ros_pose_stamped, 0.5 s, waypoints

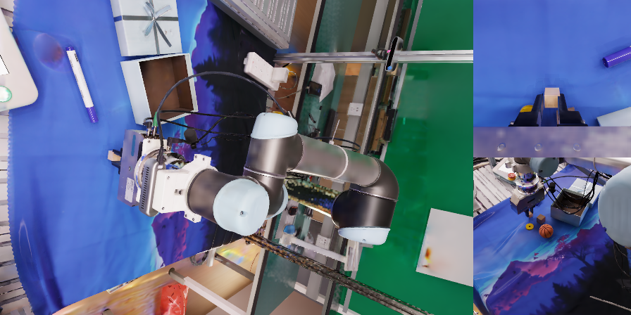R 679 54 31, 0 0 -100, 0 -100 0, 19. Camera 991 -52 579, -81 11 -58, -59 -17 79
pose: {position: {x: 0.6795, y: 0.0537, z: 0.0309}, orientation: {x: 1.000, y: 0.000, z: -0.002, w: 0.001}}
gripper: {position: 0.0187}

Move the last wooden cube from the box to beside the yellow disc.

pose: {position: {x: 0.6781, y: 0.0473, z: 0.0373}, orientation: {x: 1.000, y: 0.000, z: -0.002, w: 0.001}}
gripper: {position: 0.0104}
